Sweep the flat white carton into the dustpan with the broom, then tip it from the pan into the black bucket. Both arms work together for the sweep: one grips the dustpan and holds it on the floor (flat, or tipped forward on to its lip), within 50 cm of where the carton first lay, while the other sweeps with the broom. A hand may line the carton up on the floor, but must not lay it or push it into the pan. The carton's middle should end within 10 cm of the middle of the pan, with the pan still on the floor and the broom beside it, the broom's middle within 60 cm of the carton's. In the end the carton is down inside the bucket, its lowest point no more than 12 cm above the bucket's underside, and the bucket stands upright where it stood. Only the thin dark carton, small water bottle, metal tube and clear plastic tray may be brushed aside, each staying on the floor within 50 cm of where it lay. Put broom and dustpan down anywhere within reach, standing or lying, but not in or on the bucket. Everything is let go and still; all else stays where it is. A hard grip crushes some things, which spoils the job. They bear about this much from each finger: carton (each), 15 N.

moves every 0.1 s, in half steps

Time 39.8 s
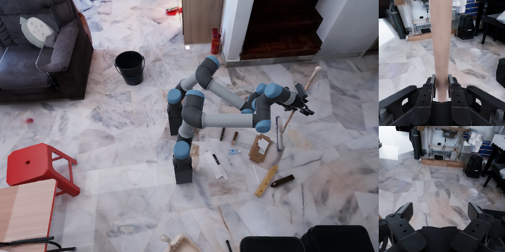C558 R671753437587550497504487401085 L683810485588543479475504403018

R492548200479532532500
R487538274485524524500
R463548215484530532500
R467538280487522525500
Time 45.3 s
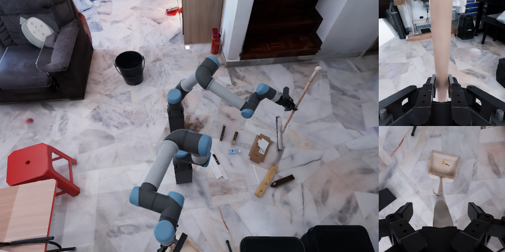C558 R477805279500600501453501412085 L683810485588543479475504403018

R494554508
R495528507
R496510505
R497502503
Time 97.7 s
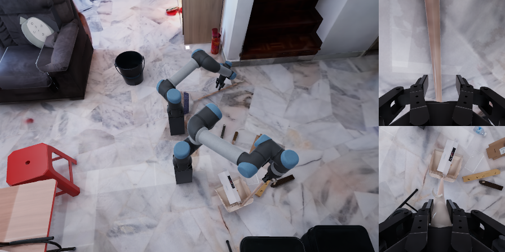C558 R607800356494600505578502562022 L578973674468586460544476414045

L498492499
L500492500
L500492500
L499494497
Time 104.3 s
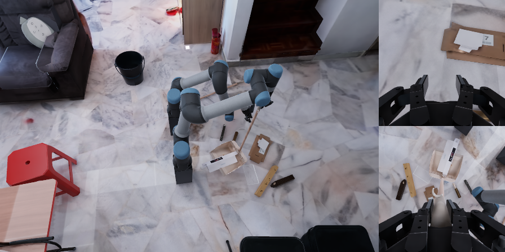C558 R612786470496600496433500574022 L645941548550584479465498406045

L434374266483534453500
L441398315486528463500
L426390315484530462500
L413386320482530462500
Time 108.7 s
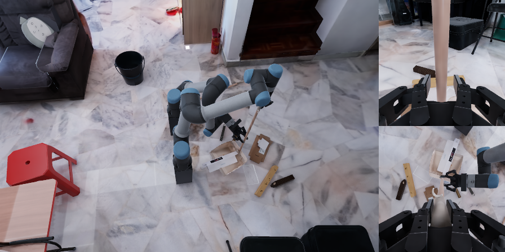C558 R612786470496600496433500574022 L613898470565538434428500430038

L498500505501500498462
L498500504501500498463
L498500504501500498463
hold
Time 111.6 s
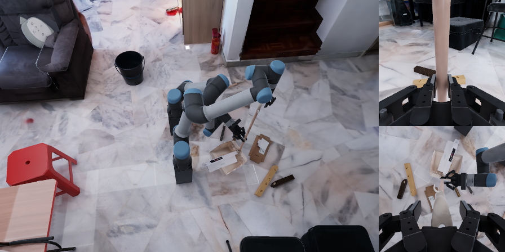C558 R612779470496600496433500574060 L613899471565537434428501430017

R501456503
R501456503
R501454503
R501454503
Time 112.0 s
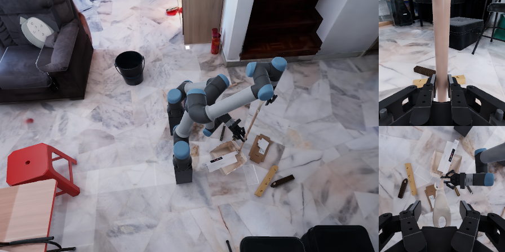C558 R613773470496600496433500574060 L613899471565537434428501430017

R501452503
R501452503
R501458503
R501470503
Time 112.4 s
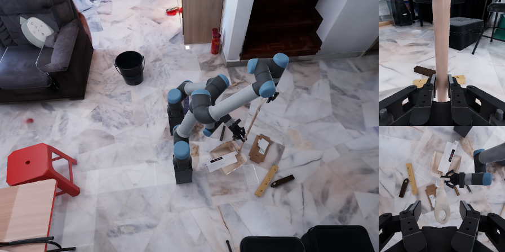C558 R613768470496600496433500574060 L613899471565537434428501430017

R498482504
R498490504
R498496504
hold
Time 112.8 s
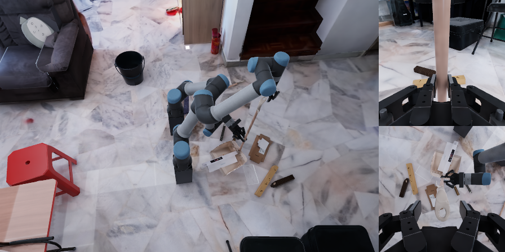C558 R613766470496600496433500574060 L613898471565537434428501430017

hold
hold
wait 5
L505498509500498500490
L521492537499490502490
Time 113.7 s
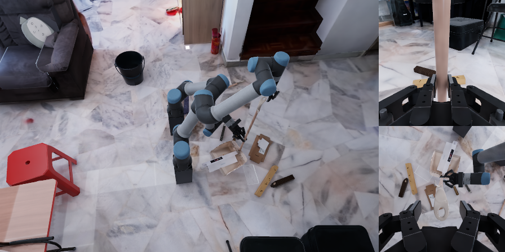C558 R613766471496600497433499574060 L613898471565537434429501430017

L545480583500478504490
L571466642499462506490
L591452710499446508490
L603440779498430510490
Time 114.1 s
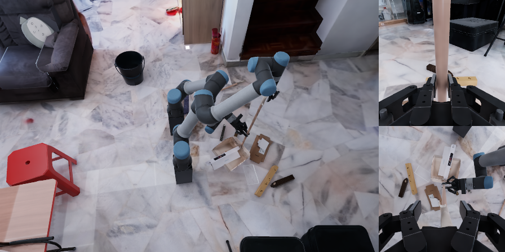C558 R613766471496600497433499574060 L620895486573538443439499421017

L580450736499442508490
L573440787498430510490
L547456717499448508490
L537444785499432508490
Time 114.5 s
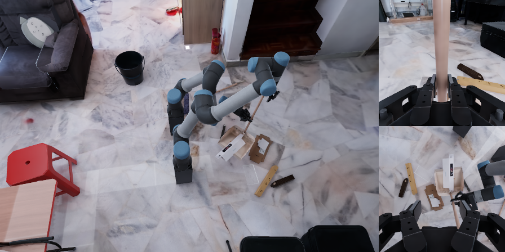C558 R613766471496600497433499574060 L629889513583540461459497409017

L523458722499448506490
L505442803497430507490
L498456739498444505490
L468440822497424507490
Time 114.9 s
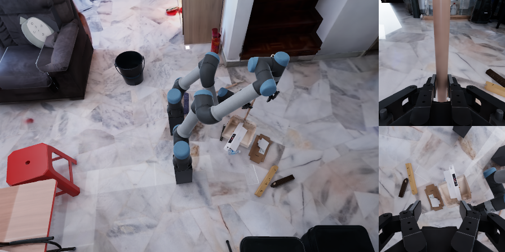C558 R613766471496600497433499574060 L632882548589543486486495401017

L468454752498440505490
L427438832495420507490
L433452759496438505490
L444464694498454504490
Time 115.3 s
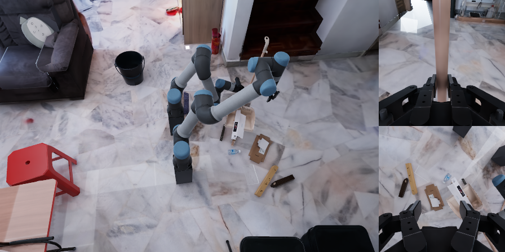C558 R613766471496600497433499574060 L627875582589545511515494401017

L397452756497436503490
L413464700498448504490
L342444791497422503490
L366456732497436503490
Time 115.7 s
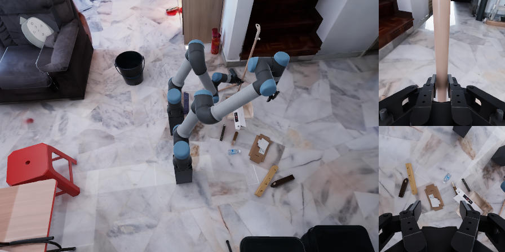C558 R613766471496600497433499574060 L618871606585545528534493406017

L393466676497452501490
L327454726497432501490
L358466674497448501490
L265448742497420501490
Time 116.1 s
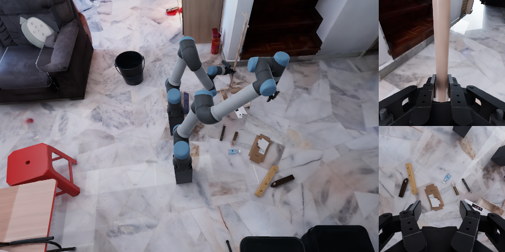C558 R613766471496600497433499574060 L599865635573546550560492420017

L306460690497436501490
L347470640499450502490
L273458669499434502490
L319468628499448502490
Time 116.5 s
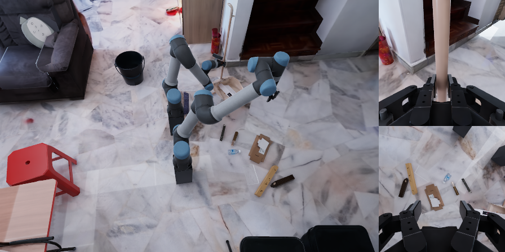C558 R613766471496600497433499574060 L576860657558547567578492438017

L218454665500422500490
L270464626500438500490
L185454637501418498490
L251464596500436500490
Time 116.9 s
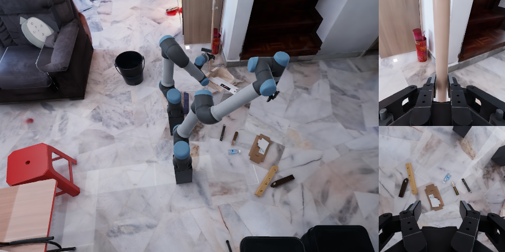C558 R613766471496600497433499574060 L546855674537547581592492463017

L178456593503420499490
L248468562502438501490
L184460549504424500490
L258472529502442501490
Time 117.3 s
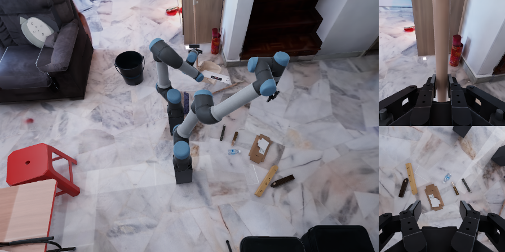C558 R613766471496600497433499574060 L512850684512546588599492491017

L202466512504428500490
L273474501502444501490
L227470481504434500490
L293478479504450502490
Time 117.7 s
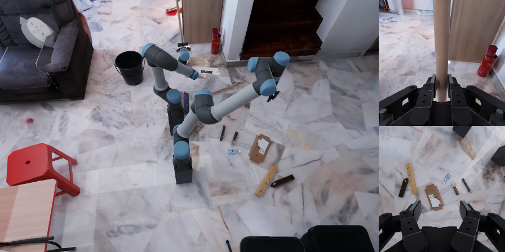C558 R613766471496600497433499574060 L482846685489544589598491517017

L258474460504440502490
L243474438505436502490
L293480444504448502490
L290480430505446502490
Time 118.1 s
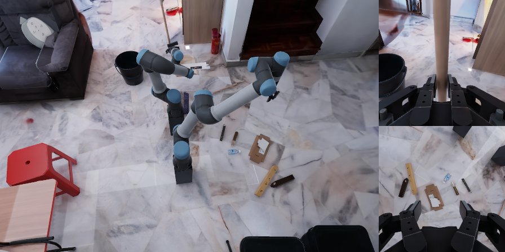C558 R613766471496600497433499574060 L454842679468542585591491539017

L310482426505450502490
L331484428504454502490
L368488438504464502490
L410494456502476501490
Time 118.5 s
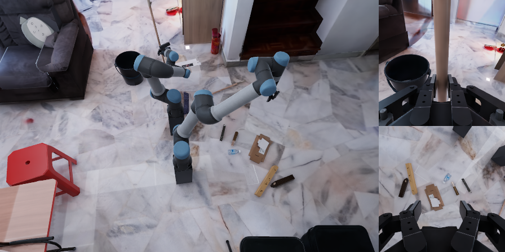C558 R613766471496600497433499574060 L434840672452540578583490556017

L447498472502486501490
L472500484500492500490
L484502491
L492502494
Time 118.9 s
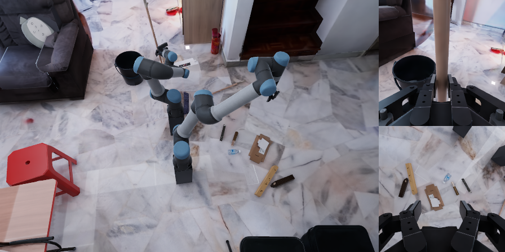C558 R613766471496600497433499574060 L429840669449540576580490559017

L495502496
L497502497
hold
hold
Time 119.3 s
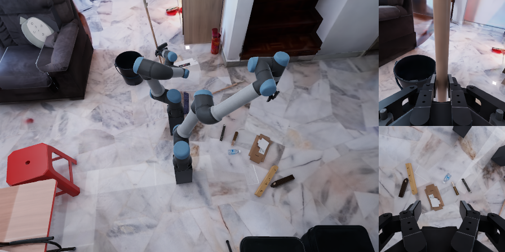C558 R613766471496600497433499574060 L428840669448540576580490560017

hold
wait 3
L499498506
L494492519497500501490
L485482539
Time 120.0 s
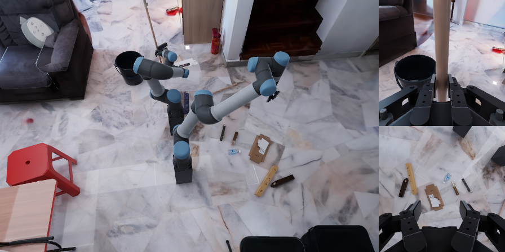C558 R613766471496600497433499574060 L428840669448540575580491560017

L469470565496498500490
L450460594494496499490
L425452622491496500490
L393446645491494500490
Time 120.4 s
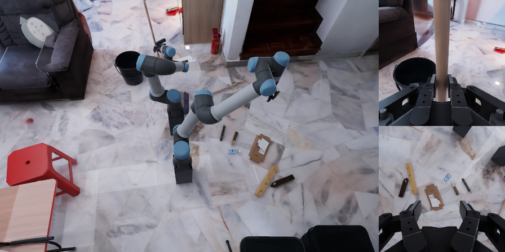C558 R613766471496600497433499574060 L423836679447542574579493561017

L354444663490494502490
L313448674492496503490
L342460636494496504490
L306466634494498504490
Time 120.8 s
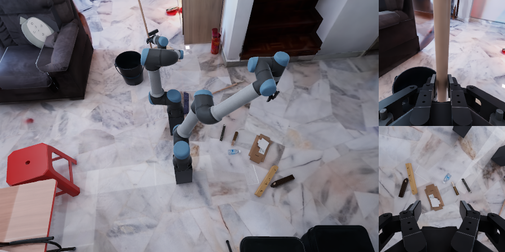C558 R613766471496600497433499574060 L405830698445544571577496563017

L267472628495498507490
L306480599497498507490
L261486592498498510490
L220492576497498512490
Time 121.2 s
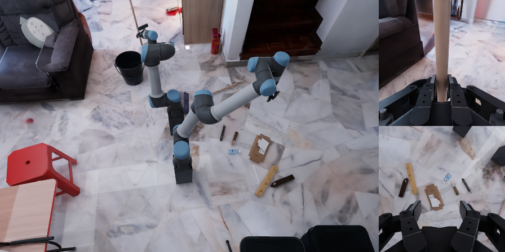C558 R613766471496600497433499574060 L380827711443544569577499564017

L268496556498498510490
L227500540499498513490
L296502522500498509490
L256508505499498513490
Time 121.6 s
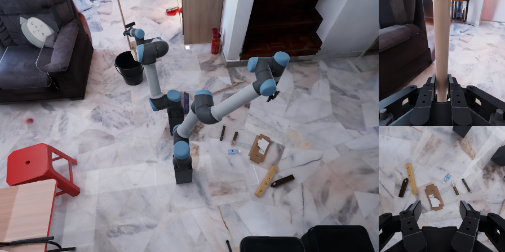C558 R613766471496600497433499574060 L350827717440542568576503565017

L222516481500498515490
L271514479499500513490
L248520457500500515490
L243524438499500517490
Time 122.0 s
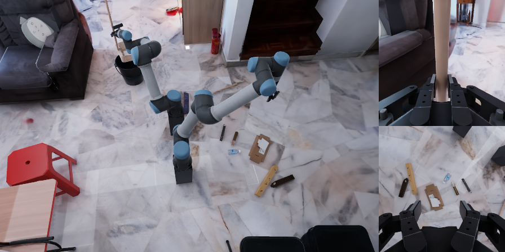C558 R613766471496600497433499574060 L321829715438539568575508565017

L297518444498500514490
L297522431498498514490
L313522425498498514490
L331522426499498513490
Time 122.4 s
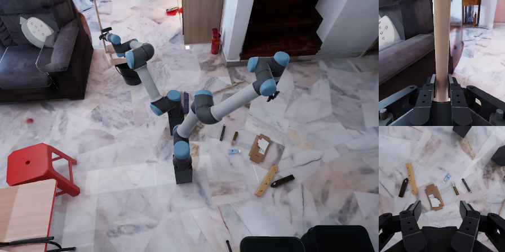C558 R613766471496600497433499574060 L296831707435536567574513566017

L366518437500498511490
L408512455499500508490
L445508471
L471504485
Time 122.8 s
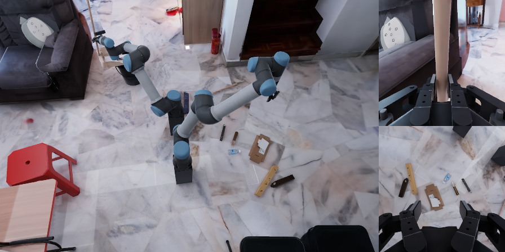C558 R613766471496600497433499574060 L283833701433534566573516566017

L485502494
L492500499
L496500500
hold
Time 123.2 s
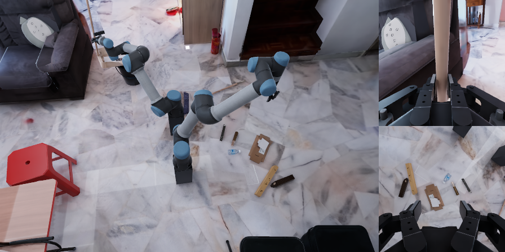C558 R613766471496600497433499574060 L282833700433534566574516566017

hold
hold
L511494505498500504490
L520488509497500507490
L529484513495500511490
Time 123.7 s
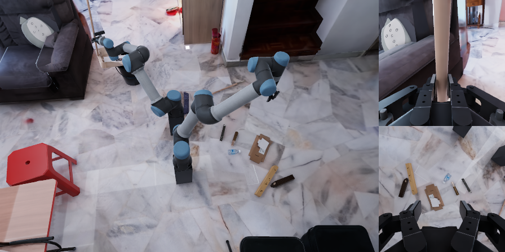C558 R613766471496600497433499574060 L282833701433533566574517565017

L537478516494500513490
L540474518494500515490
L542472518494500515490
L542470518494500515490
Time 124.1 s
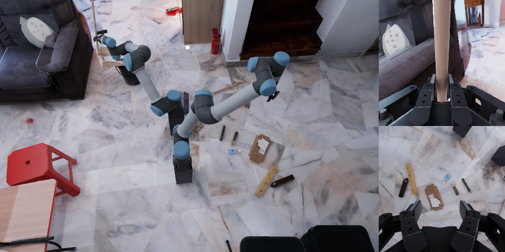C558 R613766471496600497433499574060 L286831703431531566573523565017

L535474515495500511490
L535476515494500513490
L537476516494500513490
L540476518494500515490
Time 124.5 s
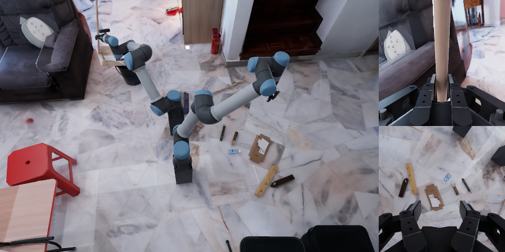C558 R613766471496600497433499574060 L290829705430529565571529564017

L544476519494500515490
L545476517494500515490
L547476518494498515490
L547476518494498515490
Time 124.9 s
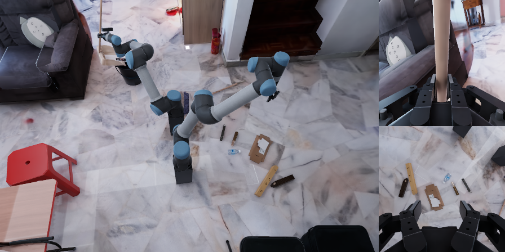C558 R613766471496600497433499574060 L295827707428527564569535563017

L537478514496498514490
L539480515496500514490
L539482515494500513490
L543482517494500515490
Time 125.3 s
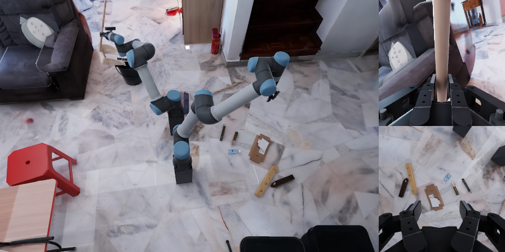C558 R613766471496600497433499574060 L299825709427525564568539563017

L544482519494500515490
L546482520494500515490
L546482520494500515490
L547482518494500515490
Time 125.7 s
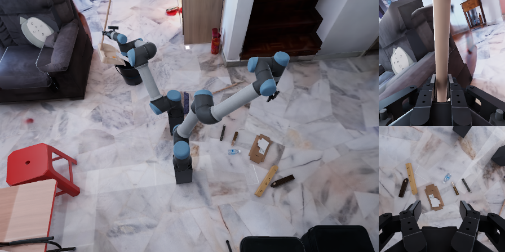C558 R613766471496600497433499574060 L304824712425522563565546561017

L539484515494500513490
L537486514495500511490
L534488513495500511490
L534488513495498511490
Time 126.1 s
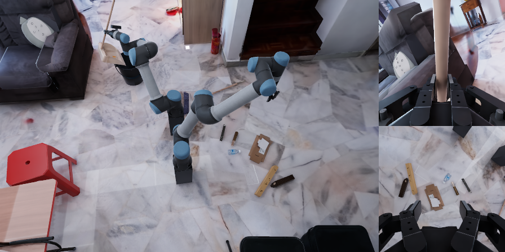C558 R613766471496600497433499574060 L308823714425520563563550560017

L532490512496498509490
L531490509496498509490
L527490508497500507490
L525490507497500507490
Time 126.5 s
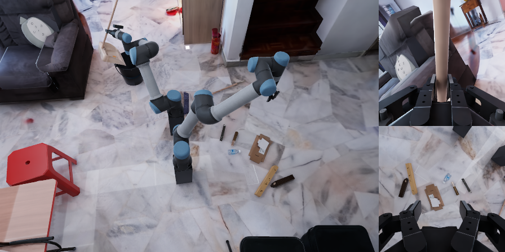C558 R613766471496600497433499574060 L311822715424518562560554559017

L524492506497500507490
L521492507498500505490
L519492506
L517492505498500505490
